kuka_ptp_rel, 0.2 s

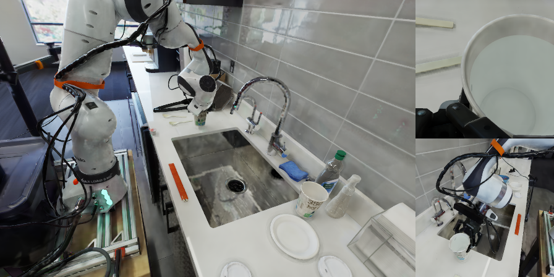R joints 26 19 7 -129 94 154 46, 488 360 99, 17 66 -73, 98 -22 2, 78. Camera 126 -602 628, 33 76 -56, 93 -36 6

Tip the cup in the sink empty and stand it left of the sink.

PTP_REL {A1 -0.09, A2 0.82, A3 -0.06, A4 0.28, A5 0.28, A6 -0.14, A7 -0.52}
GRIP(78.2)
